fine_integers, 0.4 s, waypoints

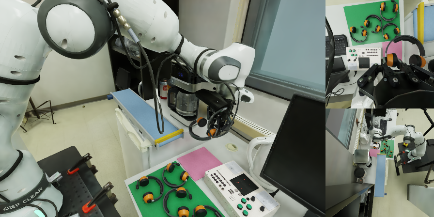R 622 -257 279, -12 7 -99, 32 95 2, 35. Camera 106 -503 697, 59 64 -50, 73 -68 -1
62240,-25677,27875,-4939,-29722,-697,3498

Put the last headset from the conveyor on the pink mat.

66353,-23286,19777,-4309,-29489,-410,40
